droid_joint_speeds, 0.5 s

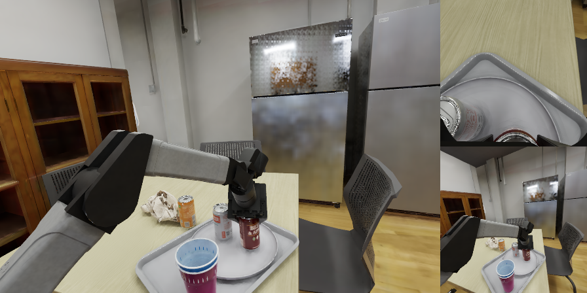R joints -31 143 119 -25 -23 -25, 540 -272 83, 71 2 -70, 4 -100 1, 55. Camera -31 -349 452, 94 24 -23, 23 -97 -8

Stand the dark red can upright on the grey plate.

[0.00, 0.00, 0.00, 0.00, 0.00, 0.00, 0.40]
